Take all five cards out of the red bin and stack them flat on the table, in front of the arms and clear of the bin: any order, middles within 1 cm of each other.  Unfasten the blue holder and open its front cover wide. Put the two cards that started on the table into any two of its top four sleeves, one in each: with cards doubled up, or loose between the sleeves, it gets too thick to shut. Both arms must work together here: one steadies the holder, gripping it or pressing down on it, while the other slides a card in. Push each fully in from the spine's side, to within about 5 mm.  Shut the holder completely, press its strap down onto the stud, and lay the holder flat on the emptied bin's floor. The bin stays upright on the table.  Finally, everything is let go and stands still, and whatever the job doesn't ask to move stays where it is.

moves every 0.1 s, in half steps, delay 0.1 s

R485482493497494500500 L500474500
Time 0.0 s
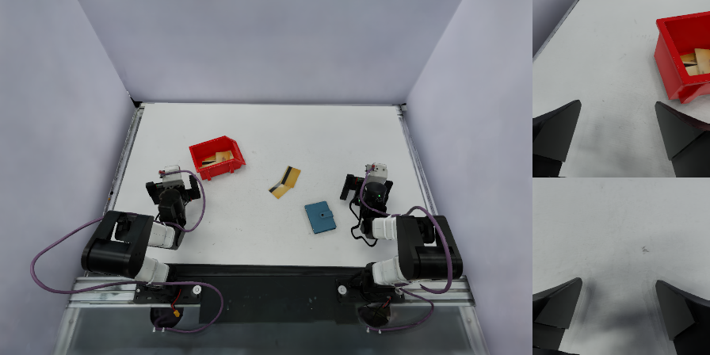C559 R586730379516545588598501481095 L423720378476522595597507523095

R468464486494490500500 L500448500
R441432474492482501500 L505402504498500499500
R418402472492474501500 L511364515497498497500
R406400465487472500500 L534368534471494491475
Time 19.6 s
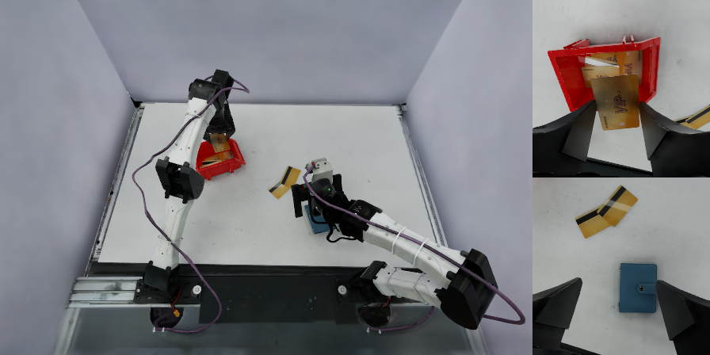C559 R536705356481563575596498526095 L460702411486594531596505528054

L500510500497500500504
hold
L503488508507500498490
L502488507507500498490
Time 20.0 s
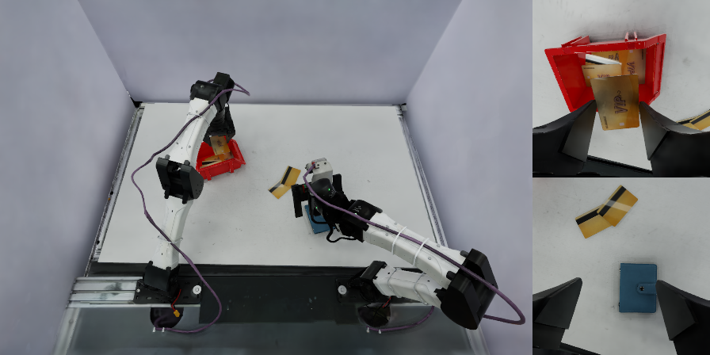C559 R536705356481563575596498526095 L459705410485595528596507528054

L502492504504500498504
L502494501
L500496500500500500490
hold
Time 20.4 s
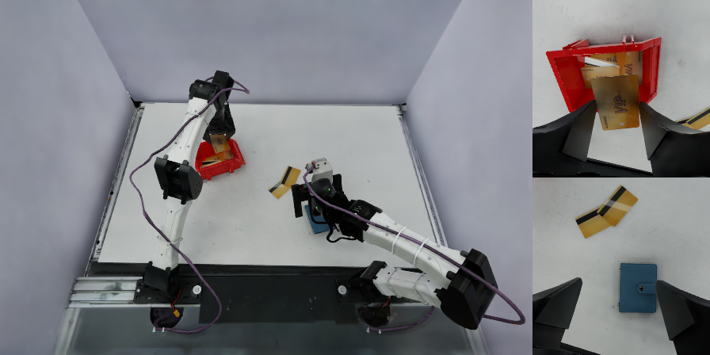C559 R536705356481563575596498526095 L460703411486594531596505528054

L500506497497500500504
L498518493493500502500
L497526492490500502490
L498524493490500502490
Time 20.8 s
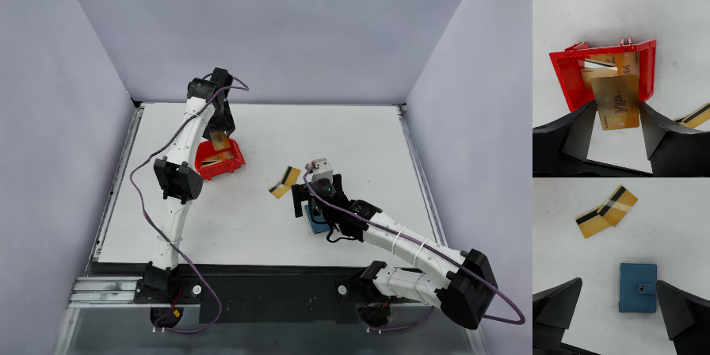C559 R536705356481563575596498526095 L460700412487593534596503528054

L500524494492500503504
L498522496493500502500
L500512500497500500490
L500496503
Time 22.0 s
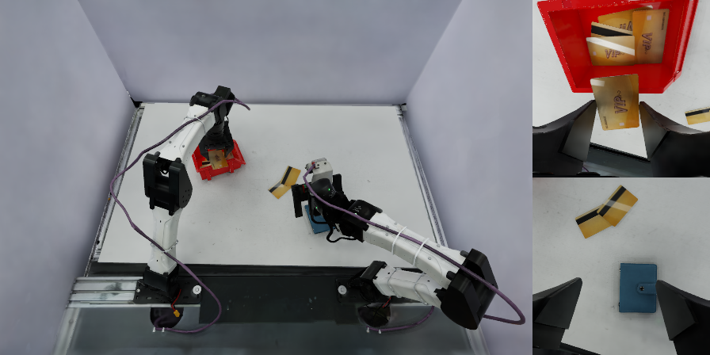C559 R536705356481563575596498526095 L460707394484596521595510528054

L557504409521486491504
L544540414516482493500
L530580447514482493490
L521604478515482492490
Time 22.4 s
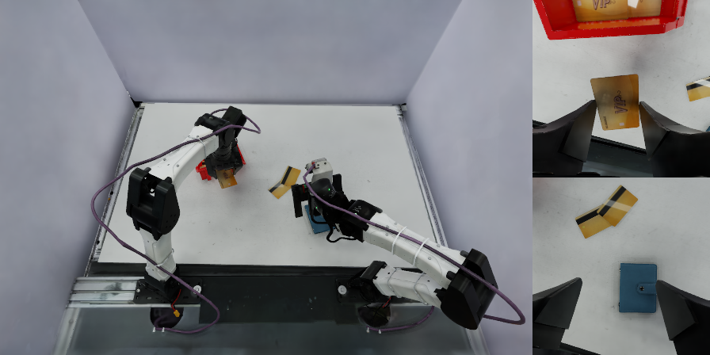C559 R536705356481563575596498526095 L467709376486596524595507530054

L518602510518484491504
L516596524519488493500
L518570531519492493490
L516560527517494496490
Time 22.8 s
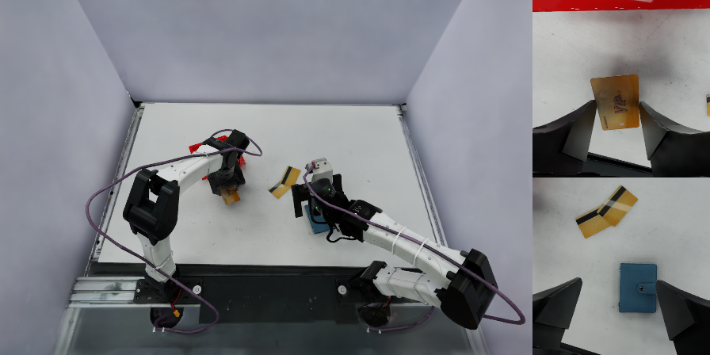C559 R536705356481563575596498526095 L468725372486596525594504534054

L512542520511494499504
L508528512508494499500
L505516510507494501490
L502512504504496501490
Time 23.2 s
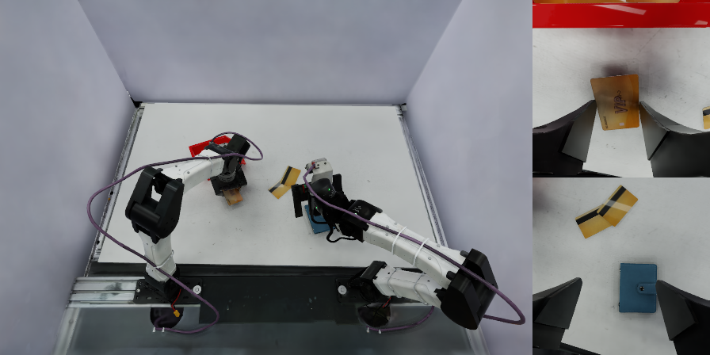C559 R536705356481563575596498526095 L469730375489595529594500535054

L500512500503496503504
L498512499
L500510497502496504490
L498508499
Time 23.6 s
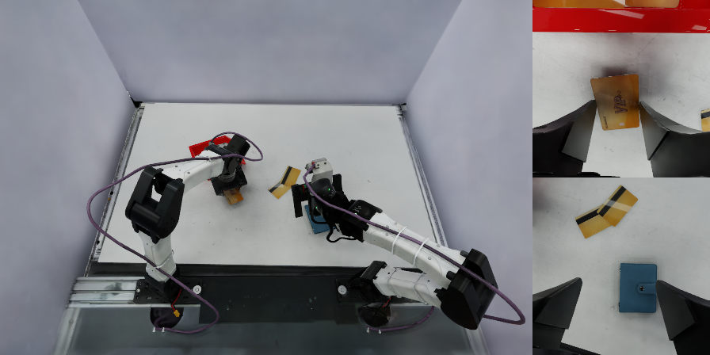C559 R536705356481563575596498526095 L469731375488595530593500537054

L500506500500498503504
L501504498
L501502498500502500490
hold
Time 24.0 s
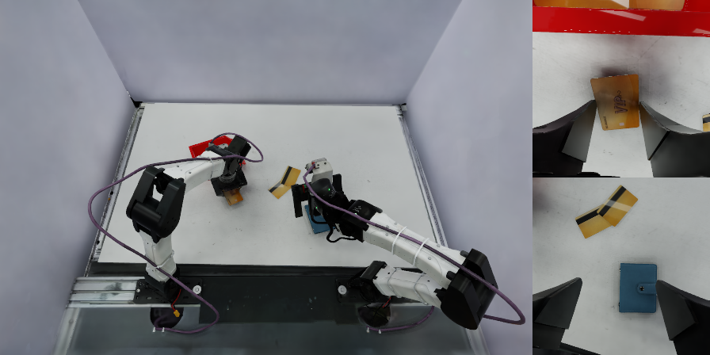C559 R536705356481563575596498526095 L469731375486594531592501538054

L501498498500502500504
hold
L500496500500502500490
hold
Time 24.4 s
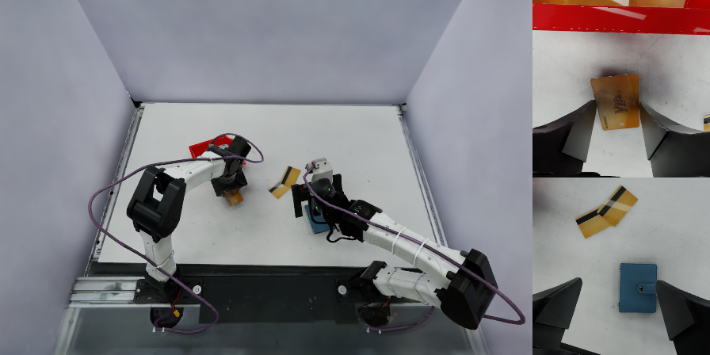C559 R536705356481563575596498526095 L469732375486594531593501538054

L500496500500500500504
L500500500
L500506500500500500490
L499510502
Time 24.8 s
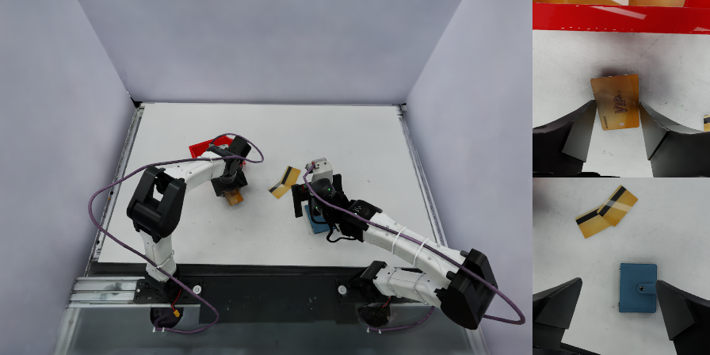C559 R536705356481563575596498526095 L469732375486594531593501538054

L499514502500500500504
L500514500
L498512499498500499490
L497510500
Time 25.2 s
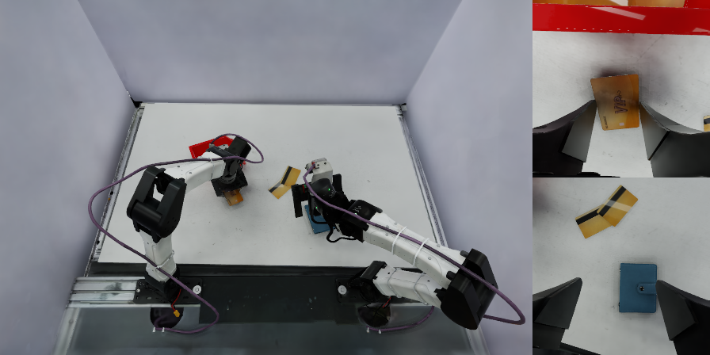C559 R536705356481563575596498526095 L469732375487594531593501538054

L498510499498500499504
L498510499497500500515
L498508499497500500514
L498508499497500500512
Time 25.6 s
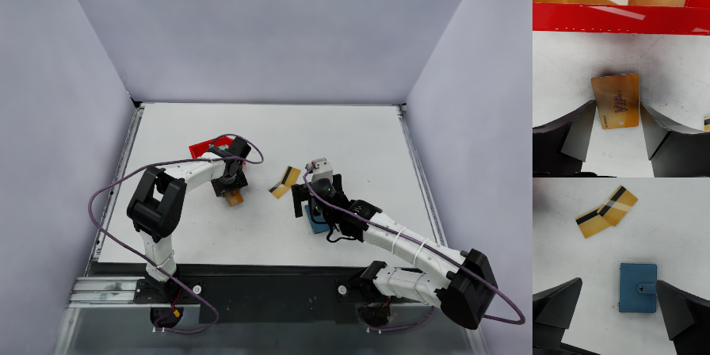C559 R536705356481563575596498526095 L469733375487594531593501538061

L500506500
L503474500
L503446500
L503394500504502501500
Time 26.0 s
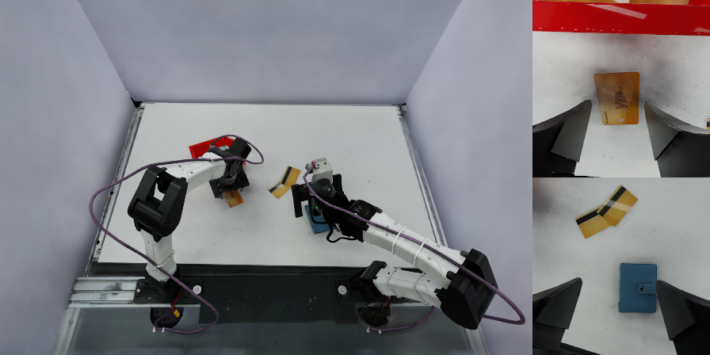C559 R536705356481563575596498526095 L469733375486594530593502538067

L506346505510502501500
L495322527517502501500
L480318546520502504500
L452376578518502510500
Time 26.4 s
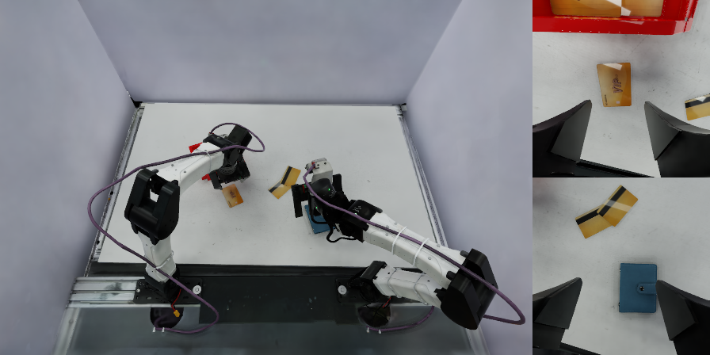C559 R536705356481563575596498526095 L471717378487593533593500537067

L432436602512502513500
L419488610508502515500
L426516608505502515500
L452508588508506512500
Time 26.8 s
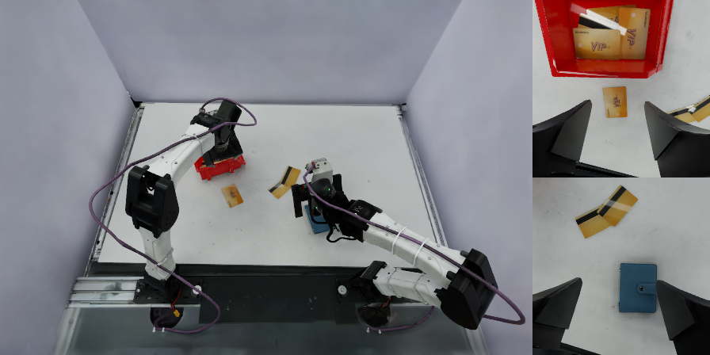C559 R536705356481563575596498526095 L463708393484591539592500538067

L472484582516508506500
L487468562517506501500
L491464545516504500500
L493468530513500500500
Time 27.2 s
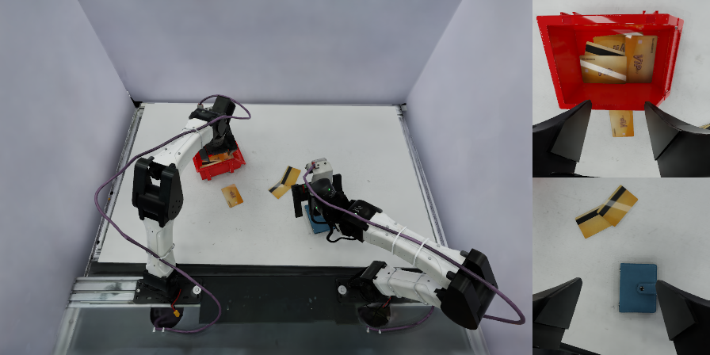C559 R536705356481563575596498526095 L459712401482590540593503536067

L493474523510500501500
L493474523510500501500
L493474523510500501500
L493478520510498501500
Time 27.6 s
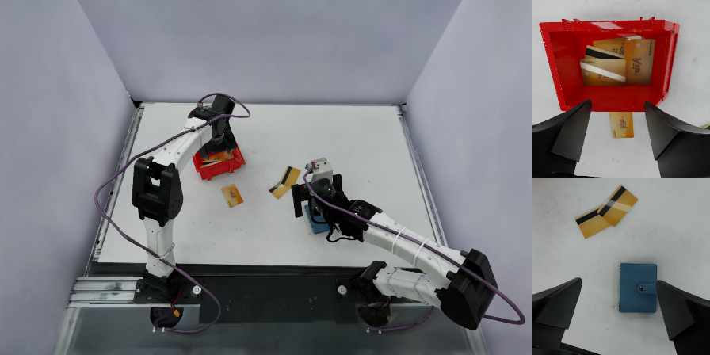C559 R536705356481563575596498526095 L459711402482589541594502535067

L494484513507498501500
L496494507
L499496502
L502496501
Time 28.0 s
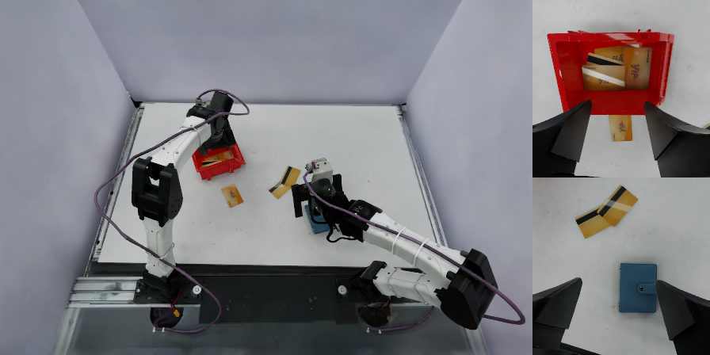C559 R536705356481563575596498526095 L458709404482588544594502535067

hold
hold
hold
L501514511494500498514
L503530524487500497514
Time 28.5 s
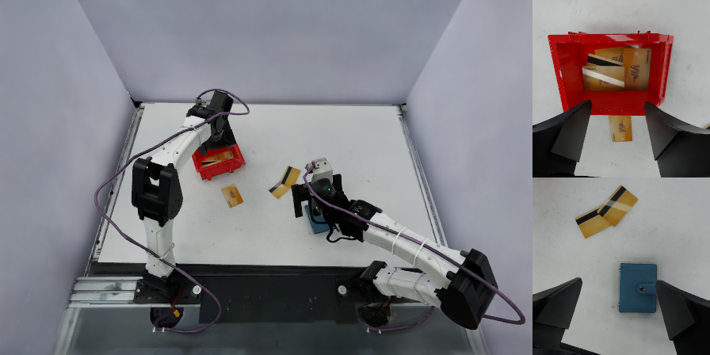C559 R536705356481563575596498526095 L458708404482588545593502535069

L502568528478498495510
L501606517464498493500
L502620491465500494500
L507610480474502494500
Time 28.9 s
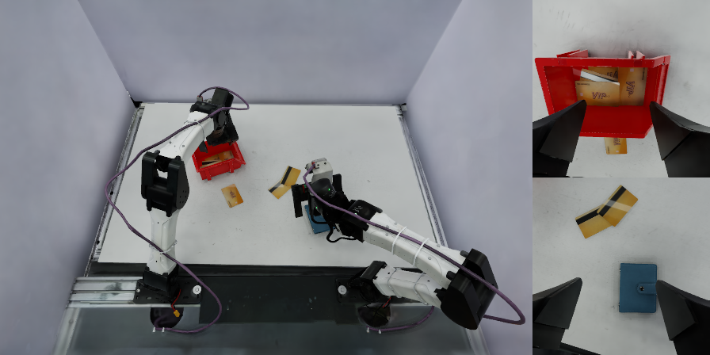C559 R536705356481563575596498526095 L457716412481590540593503538081

L509580474485502493500
L513560479491502492500
L513554485494502492500
L513552488495502493500
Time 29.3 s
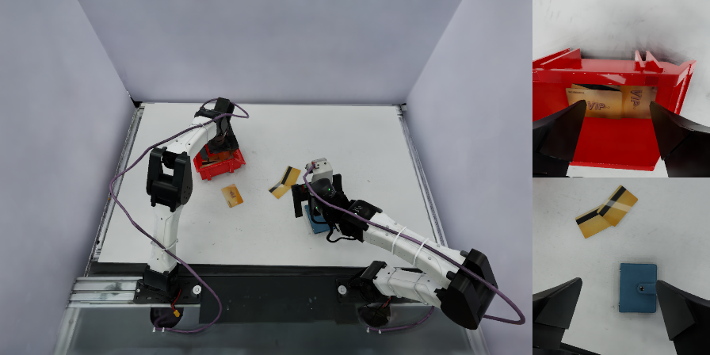C559 R536705356481563575596498526095 L457727411481592534593505538081

L508556478492502494500
L506554471491502495500
L508544472491502495500
L508532475491502495500
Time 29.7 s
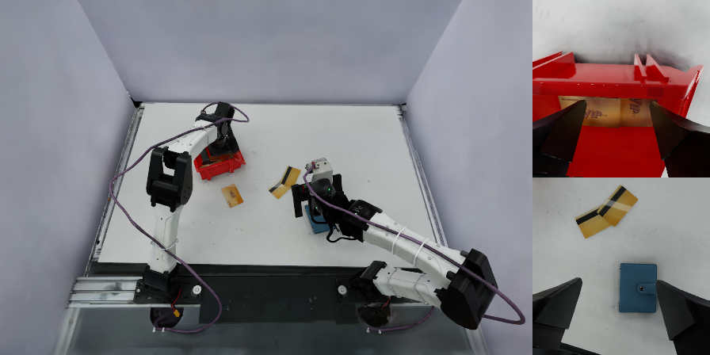C559 R536705356481563575596498526095 L457732411482592534593504538081

L510520479492502494500
L510520479492502494500
L509520477491502495500
L508520475491502495500
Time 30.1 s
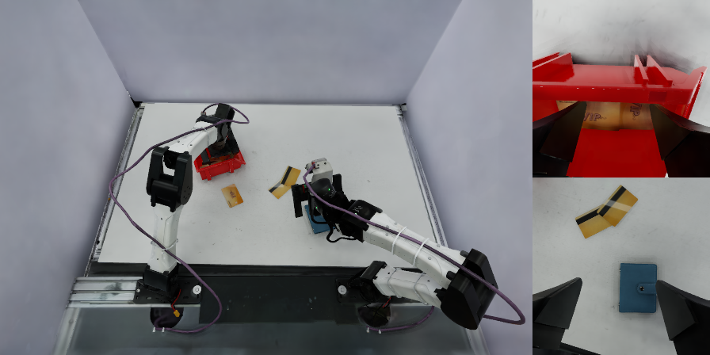C559 R536705356481563575596498526095 L457733411482592535593504537081

L508516478491502495500
L510514479493502496500
L510514482491500498488
L513514482491500498488
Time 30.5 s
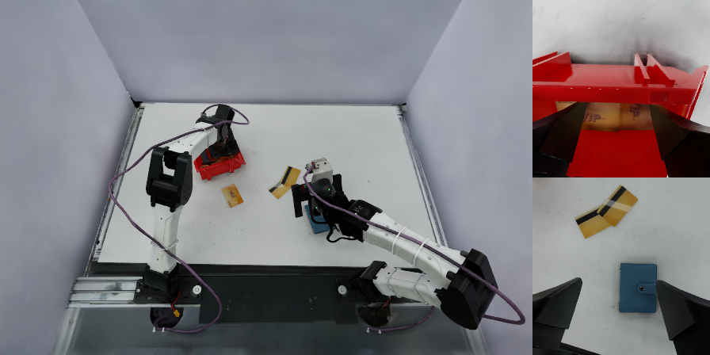C559 R536705356481563575596498526095 L457733411483592535593503537079

L514514483491502498482
L513514485491500498490
L514514486491500498484
L513514488491500498490
